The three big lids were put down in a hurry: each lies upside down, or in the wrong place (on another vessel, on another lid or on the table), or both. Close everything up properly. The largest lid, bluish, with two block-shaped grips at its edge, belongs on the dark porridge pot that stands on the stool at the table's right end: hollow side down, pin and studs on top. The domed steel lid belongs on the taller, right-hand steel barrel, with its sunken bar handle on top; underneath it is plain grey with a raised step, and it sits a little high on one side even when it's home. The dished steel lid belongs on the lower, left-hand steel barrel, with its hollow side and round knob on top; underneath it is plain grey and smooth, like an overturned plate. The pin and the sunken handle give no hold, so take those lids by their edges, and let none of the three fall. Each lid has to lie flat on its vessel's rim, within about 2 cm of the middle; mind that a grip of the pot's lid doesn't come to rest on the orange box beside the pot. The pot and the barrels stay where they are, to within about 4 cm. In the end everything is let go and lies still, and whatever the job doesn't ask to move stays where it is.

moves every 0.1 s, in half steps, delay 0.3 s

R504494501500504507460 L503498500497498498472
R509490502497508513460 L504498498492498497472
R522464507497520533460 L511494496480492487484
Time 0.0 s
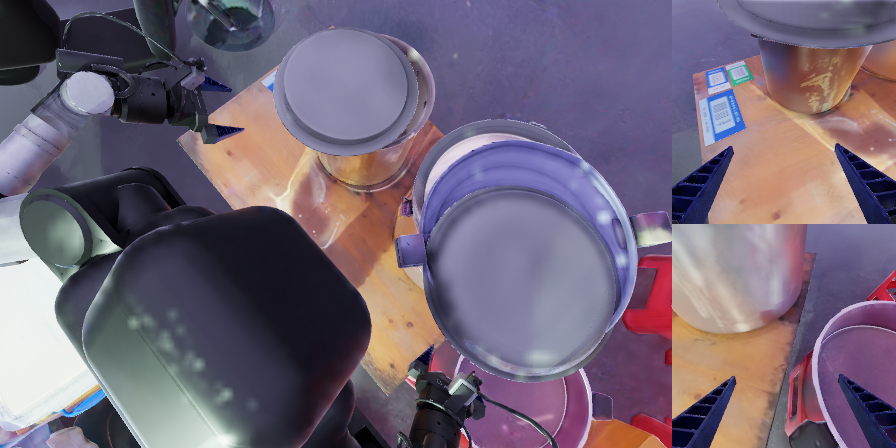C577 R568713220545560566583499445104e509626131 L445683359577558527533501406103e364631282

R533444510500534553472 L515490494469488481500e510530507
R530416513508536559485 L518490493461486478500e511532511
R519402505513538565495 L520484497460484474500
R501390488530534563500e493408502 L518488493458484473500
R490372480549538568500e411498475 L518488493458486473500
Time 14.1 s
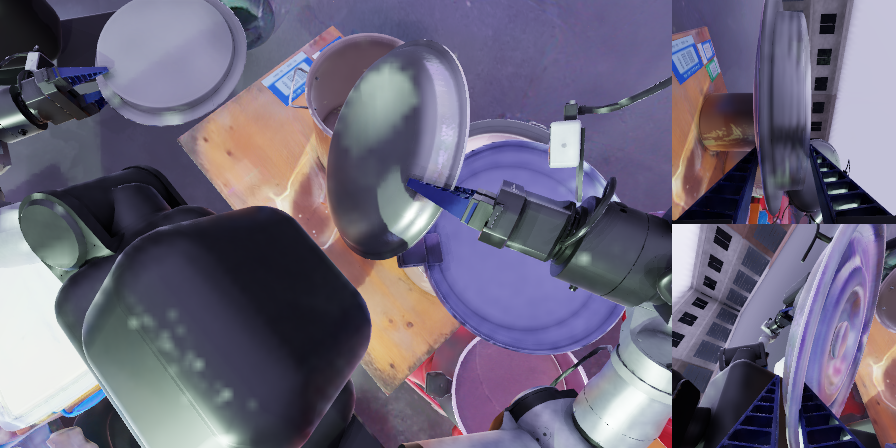C577 R518598290417533545552576540017e569615211 L392655361588503547502400502050e366636281

R451524563512484439490
R461534564520482442490
R479550570526484447490e460460532
R489558577532482449490e472480524
R511568587533484454490
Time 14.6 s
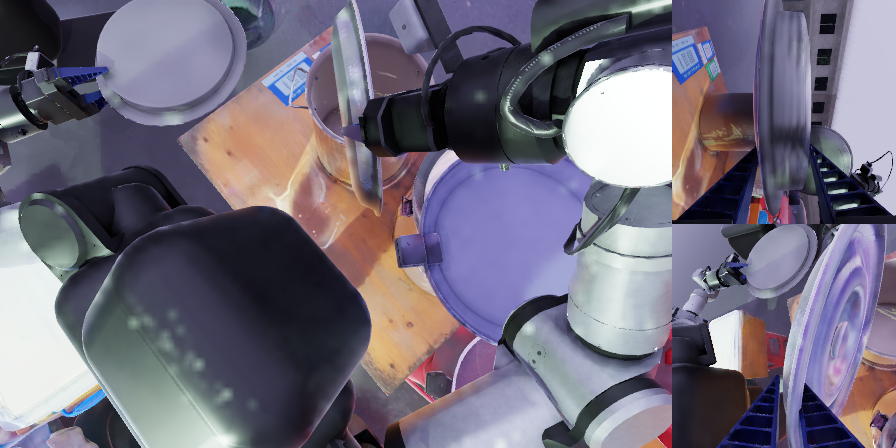C577 R503603307443574536578535552017e558591236 L392655361588503547502400502050e366636281

R520570589532484462490
R540576589528490464490
R547580587525494464490
R549584578523494460490
R548590569521492456490
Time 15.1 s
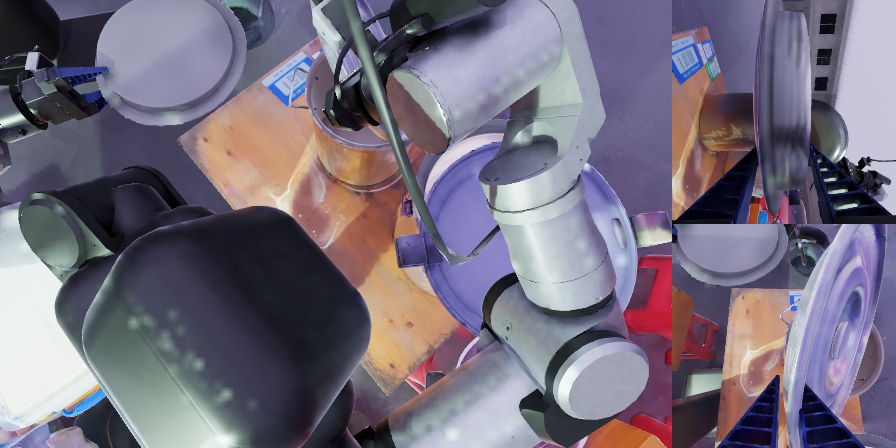C577 R506619330468579553574485566017e553590243 L392655361588503547502400502050e366636281

R539596550519488449490
R534600531517486445490
R517598498514474445490e516548492
R509598472511466446490e526552480
R505586454510462455490
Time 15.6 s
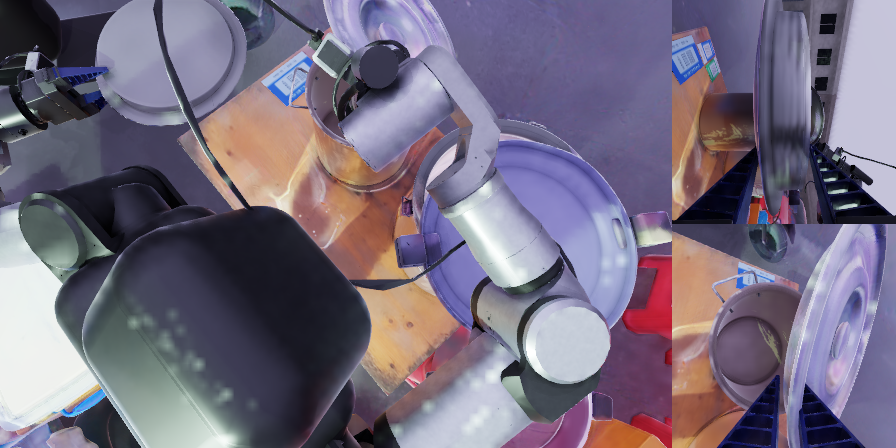C577 R518642346497573568552443564017e554599244 L392655361588503547502400502050e366636281

R504576445505460461490
R502548461501474476490
R500526477501486488490
R502504497505494494490
R504504501
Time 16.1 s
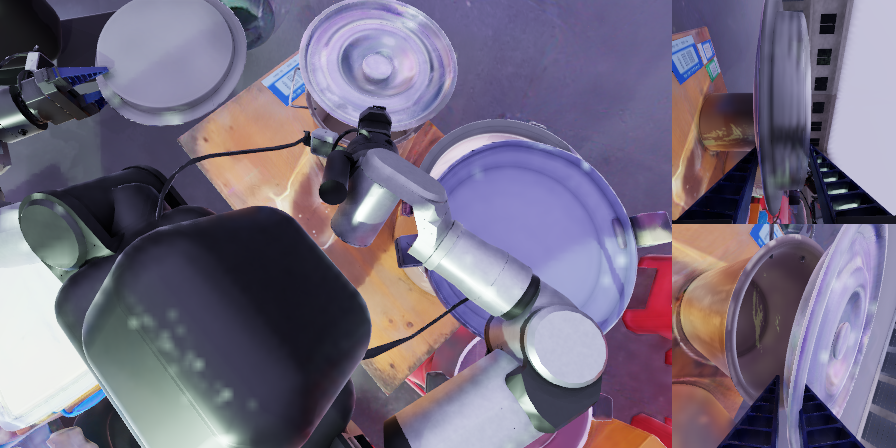C577 R519662336502569572506428569017e559607239 L392655361588503547502400502050e366636281

R503498502
R503498502
R503498502
R503498502
hold
hold
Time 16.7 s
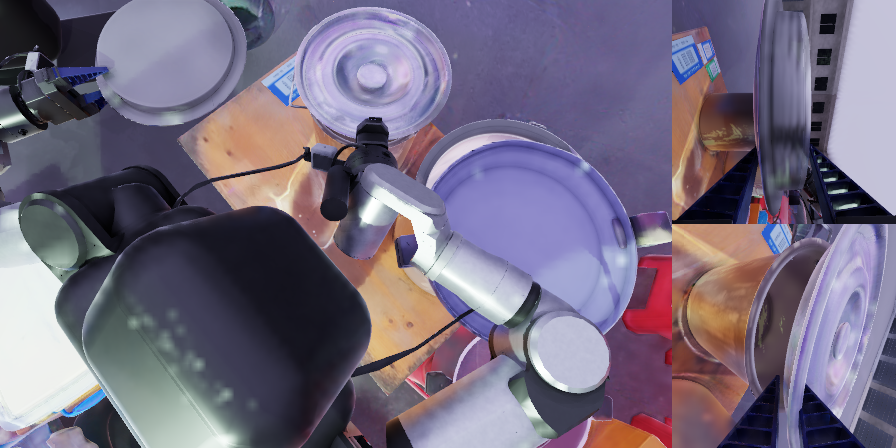C577 R519663335502568574502426568017e561608237 L392655361588503547502400502050e366636281

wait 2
R502504501
R500506500497500500490
R500516500
R499522502496498499490
R500524500
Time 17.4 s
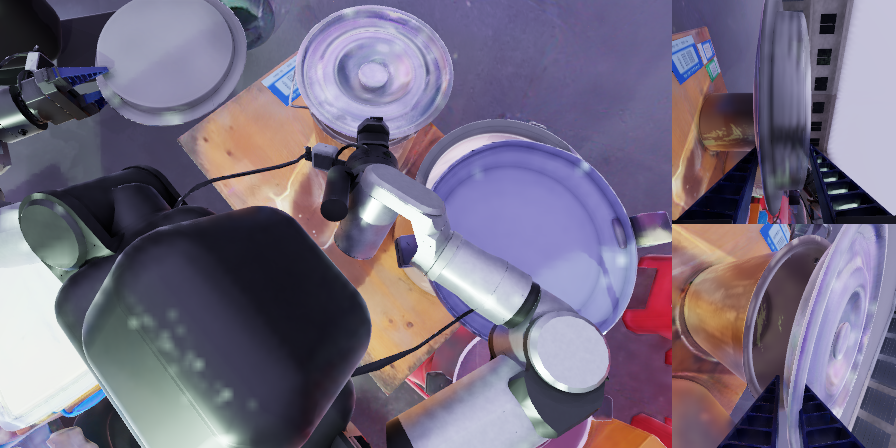C577 R519664335502568573502427568017e560609237 L392655361588503547502400502050e366636281

R500522500
R500518500
R498516499
R498510499
R498508499
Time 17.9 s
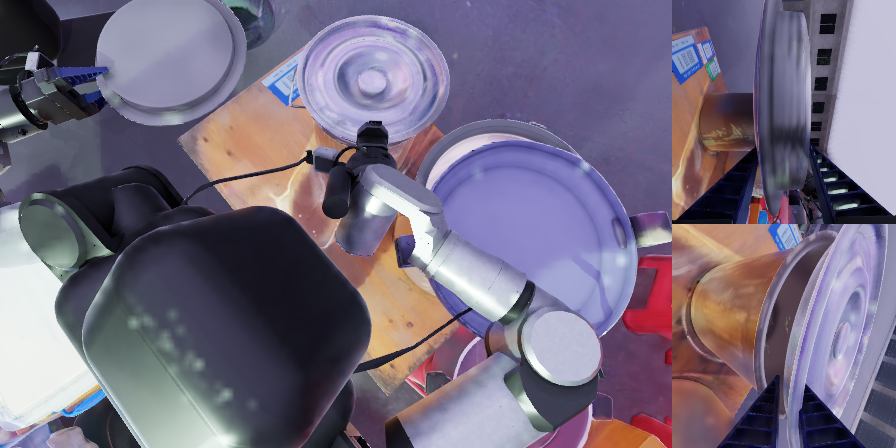C577 R519668335502569572501428569017e560611238 L392655361588503547502400502050e366636281

R498508499
R498508499
R500506497
R500506497
R498506496
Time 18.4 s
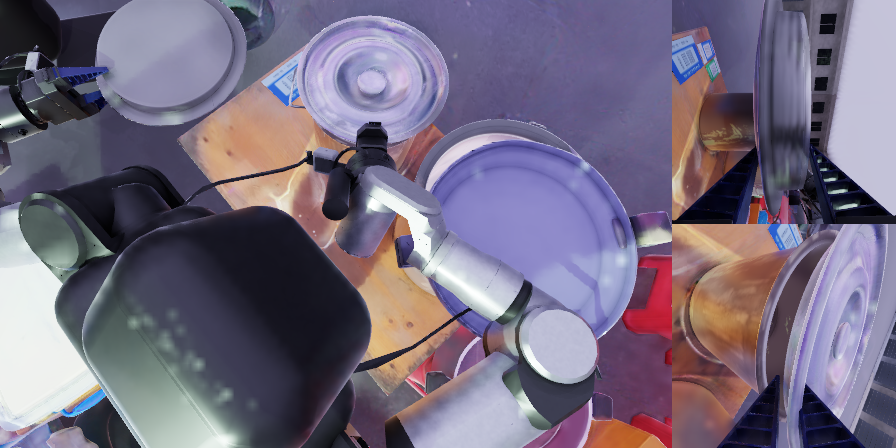C577 R519669336502569573501427569017e560611238 L392655361588503547502400502050e366636281

R500506497
R500506497
R500504497
R500504497
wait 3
R500500500498500499514
R500498500498500499505
R501488508501500498512
R501488508500502500508
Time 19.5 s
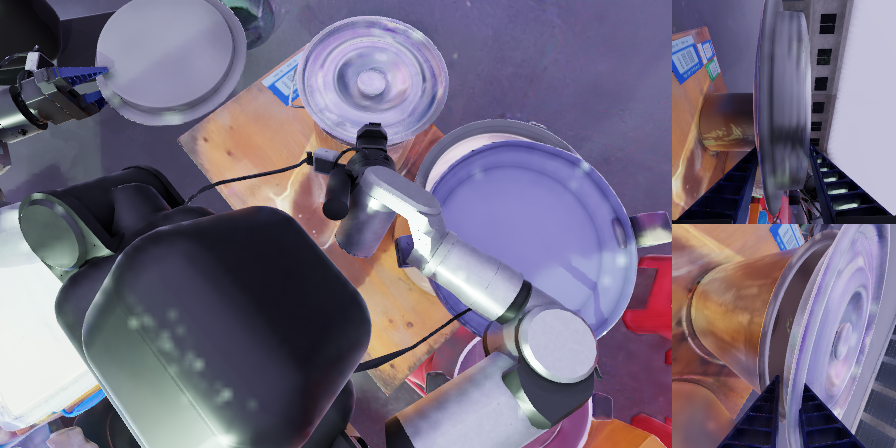C577 R519671335501570571502429570018e560611238 L392655361588503547502400502050e366636281

R501484508500502500516
R501482506500500500512
R499480492501500498507
R502474481
R498472470
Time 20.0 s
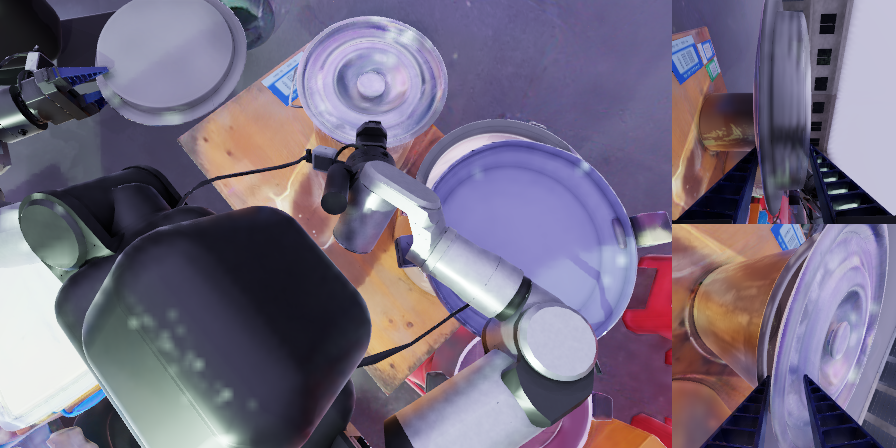C577 R519669335502571570502430571037e560610238 L392655361588503547502400502050e366636281

R498472466
R496472466
R496474469
R498480483
R498484493
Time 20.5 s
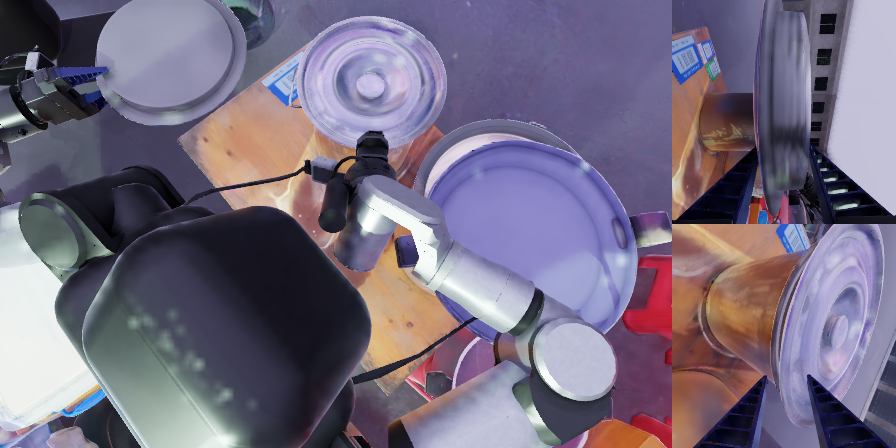C577 R519665326503571570502430571041e562608235 L392655361588503547502400502050e366636281

R500488500
R499488504
R501488506
R501490506
R501490506
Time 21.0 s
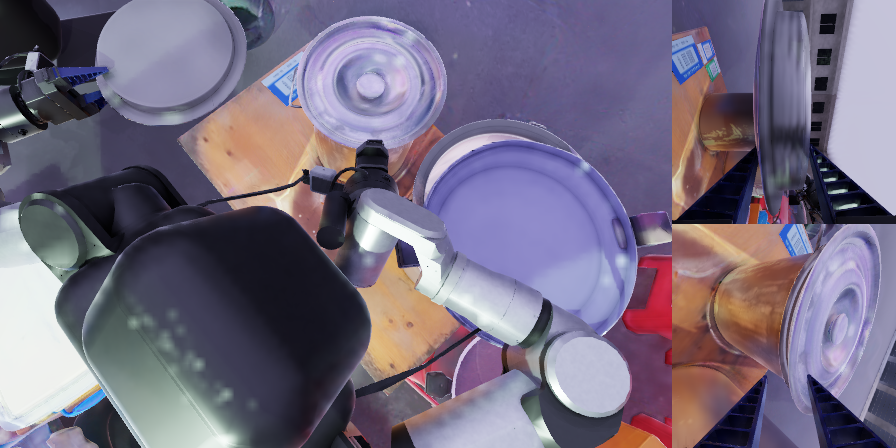C577 R519664323502571570502430571041e563606232 L392655361588503547502400502050e366636281

R501490506
R499492504
R500496503
hold
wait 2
R500488500503498502509
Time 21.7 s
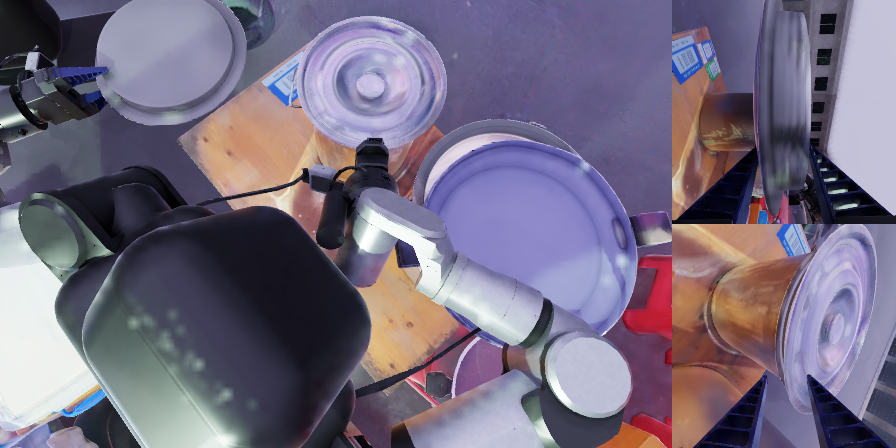C577 R518662324502570571502429570041e564606230 L392655361588503547502400502050e366636281

R499476502508496506509
R497440500522492517505
R496410499536488525500
R506390495542488527500
R511384486544488529500
R534388476543490526500
R547398465541492522500e507528379
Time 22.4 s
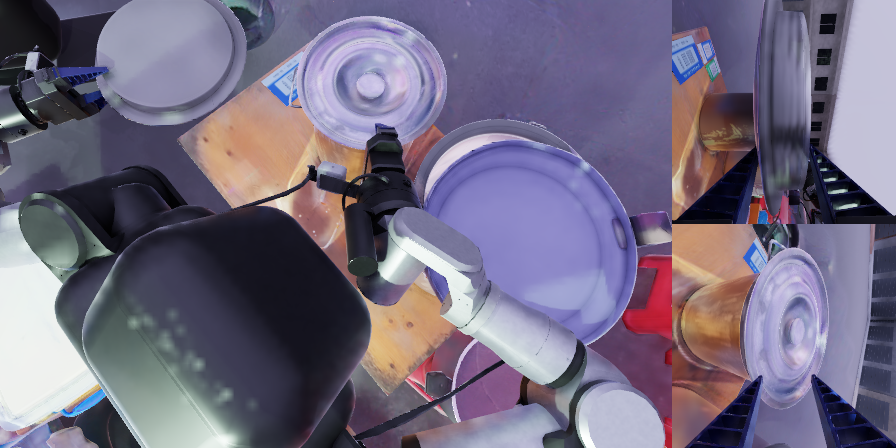C577 R519643325486550586510415551050e569607215 L392655361588503547502400502050e366636281

R563412450535496517500e495522375
R570424438533498513500
R577442423530500508500
R575456412525500504500
R571472401520500500500
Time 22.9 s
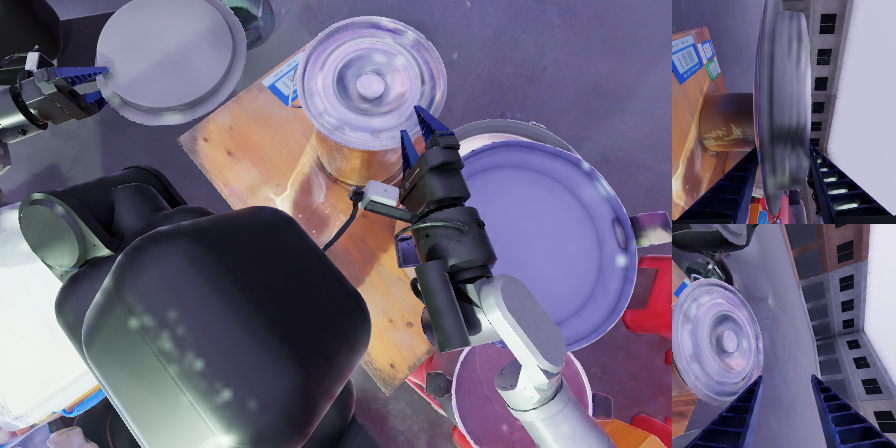C577 R532615314474511596523404517050e570611184 L392655361588503547502400502050e366636281

R569484394520498497500
R564496388516500495500
R564504380513502493500
R560510370512504491500e409498412
R559516361507508490500e401510419
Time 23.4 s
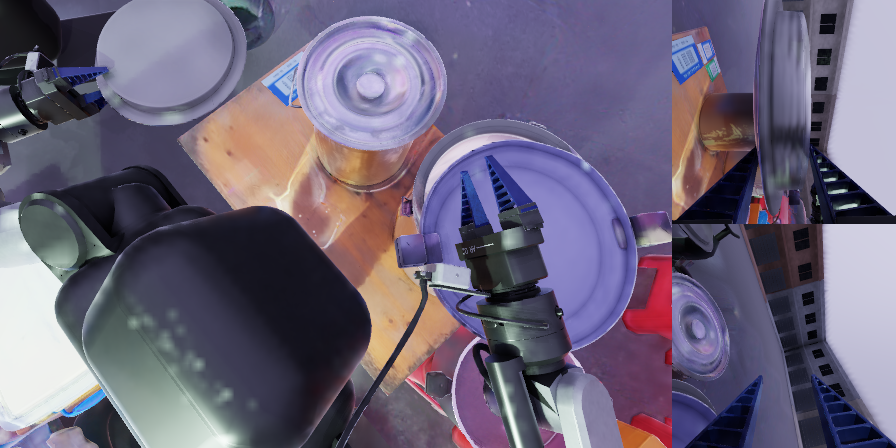C577 R548607289472491595522403497050e556611154 L392655361588503547502400502050e366636281

R553524362502512491500e392512427
R545526373497514490500
R538530378495518491500
R537538380492522491500
R533552392488522493500
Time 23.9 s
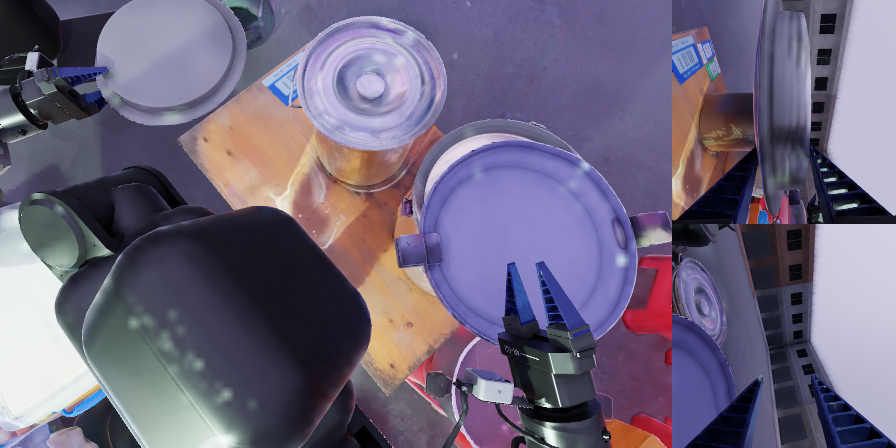C577 R560610256475488596513401491050e533612136 L392655361588503547502400502050e366636281

R533564404486522492500
R528574431488520493514
R527580452487518497514
R524586473488516499514
R526586482488516499507
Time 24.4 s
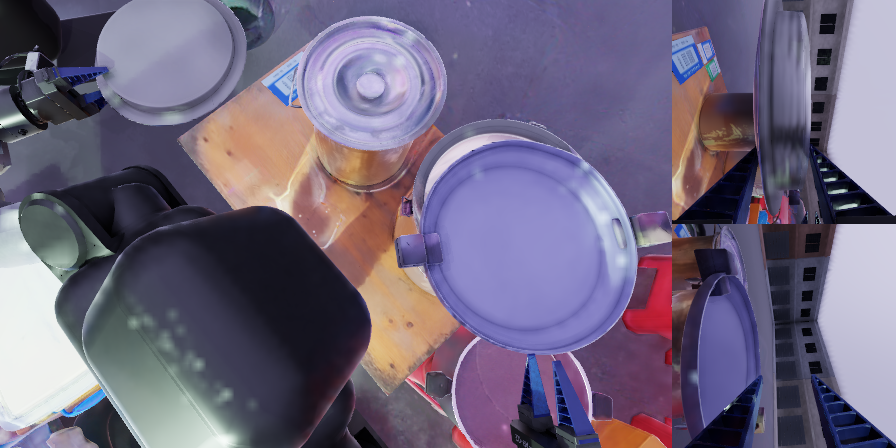C577 R568624230493499600503400499056e513613129 L392655361588503547502400502050e366636281

R522578491488512499500
R521572496491510498500
R513548500496508499500
R507526500
R503510500
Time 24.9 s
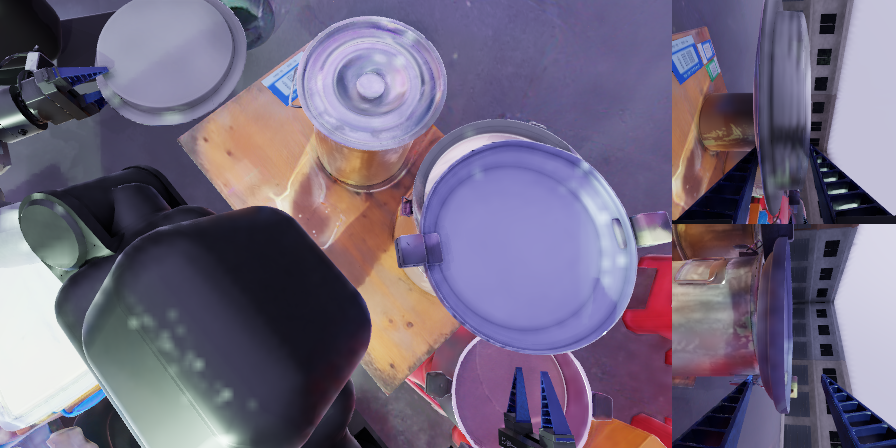C577 R574645226505510599500400510069e510617129 L392655361588503547502400502050e366636281

R501506498
hold
hold
hold
R499502504
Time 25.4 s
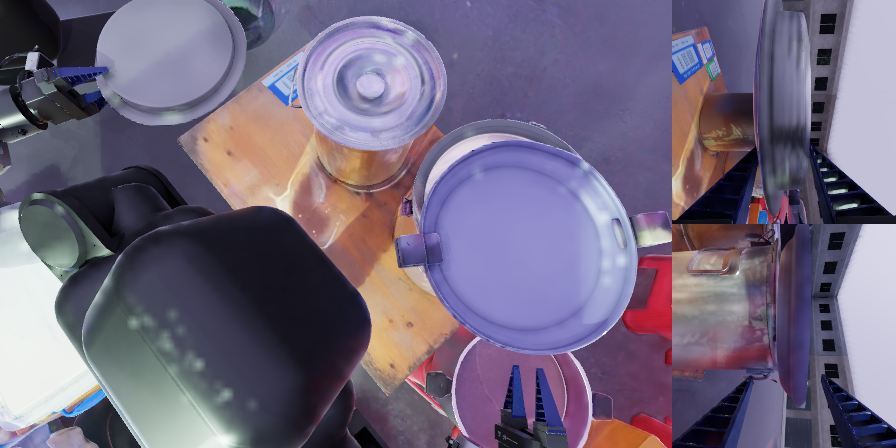C577 R576648226507510599501401510069e511619129 L392655361588503547502400502050e366636281

R500502510497500500500
R502502524
R500502536494500501500
R499504547494500501500
R498504552494500501500
R500504553494498501500
R500504553494498501500
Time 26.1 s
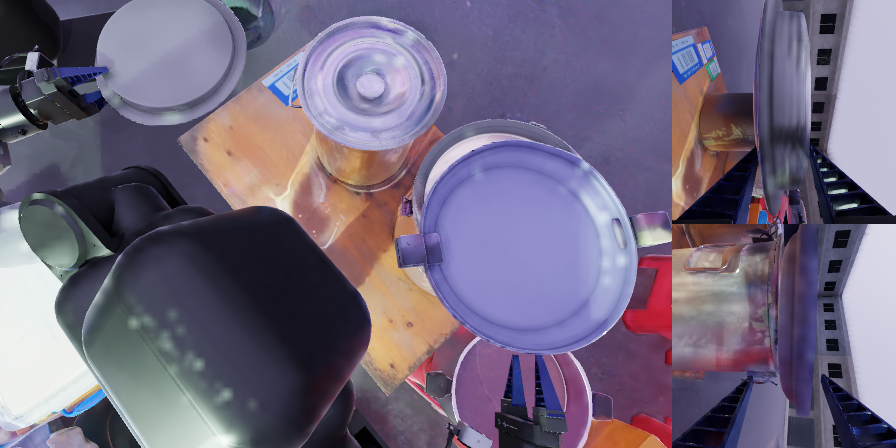C577 R577649233508514599501401514069e514618130 L392655361588503547502400502050e366636281

R499504550494500501500
R498504549494500501500
R498502542
R498500536496498502500
R499498522496500502486
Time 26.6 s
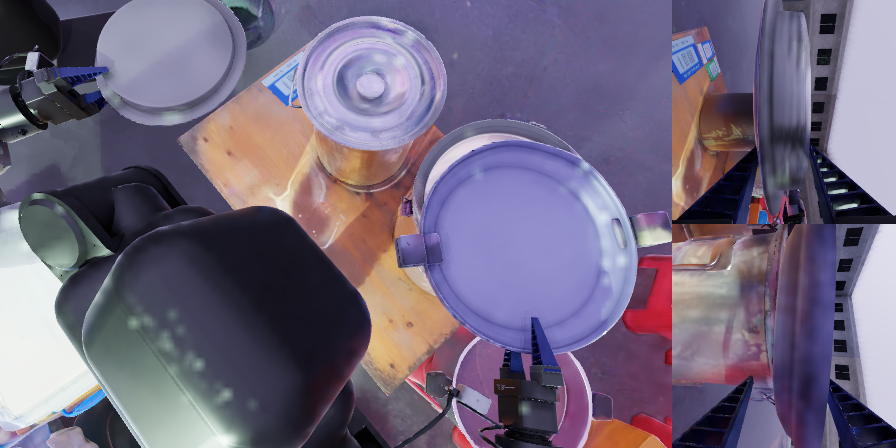C577 R578651246509520598501402520069e522616131 L392655361588503547502400502050e366636281

R497494510500500500486
R499494504500500500460
R499494502500500500460
R499494502500500500460
R497498500500500503461
